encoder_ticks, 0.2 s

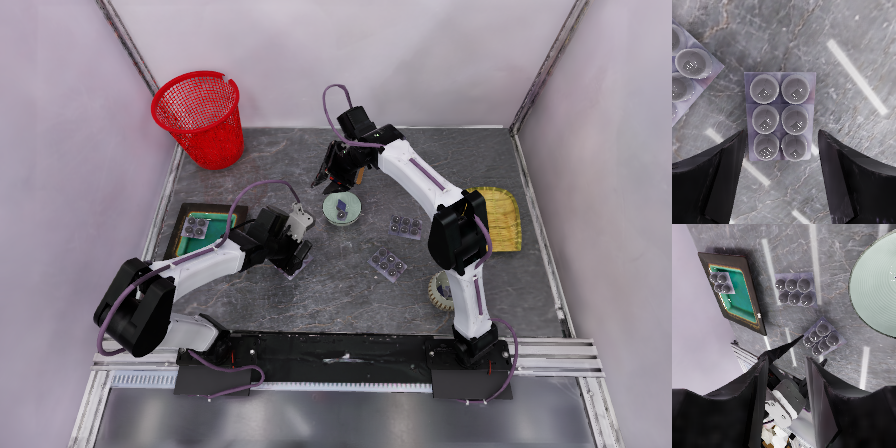R joints 32 122 116 -51 -22 53, 380 52 187, 22 60 -77, -15 -76 -63, 33. L joints -32 79 37 -16 4 8, 244 139 43, 41 -36 -84, -66 -75 0, 62. Camera -170 -23 956, 49 4 -87, 2 -100 -4
2417,3435,3370,1466,1801,2649,33,1683,2941,2470,1869,2097,2134,62

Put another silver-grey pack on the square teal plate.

2416,3436,3369,1467,1801,2647,33,1684,2988,2446,1948,2101,2142,62
